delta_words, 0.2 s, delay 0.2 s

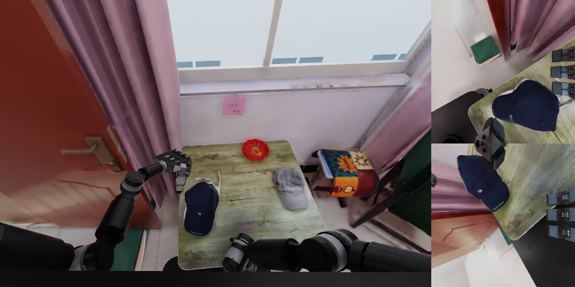R 61 1004 245, -71 25 66, 33 -71 62, 110, tips -112 -43 143, -156 -167 133, -131 -189 133, -105 -209 125. L -184 862 499, -23 84 -49, -26 43 86, 114, tips -112 41 144, -161 175 130, -136 196 130, -109 215 122. Base. Camera 1156, 0 75 66, 100 0 0

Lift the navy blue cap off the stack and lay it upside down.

R right 0 tipaway 0 close 1t500501500i501501500m499499500r500501500 L right 0t500500500i501499500m500500500r500499500 B513503499
